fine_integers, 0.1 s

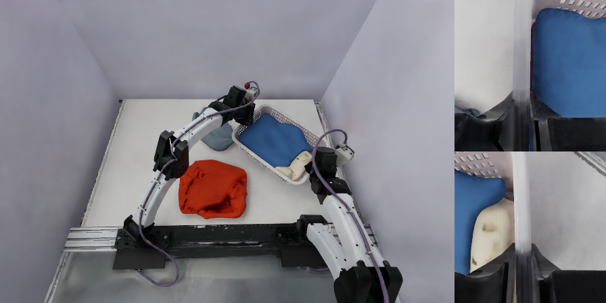R 248 -369 138, 69 -46 -56, -67 -70 -25, 14. L 482 -129 131, 46 -65 -61, -65 -71 26, 13. Camera -124 5 858, 52 -3 -85, -2 -100 2
24835,-36909,13807,24009,-11411,14056,1398,48154,-12902,13077,23071,-7372,9640,1334

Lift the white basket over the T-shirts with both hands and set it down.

24739,-36622,13418,24209,-11467,13934,0,47873,-13004,12798,22995,-7491,9351,0
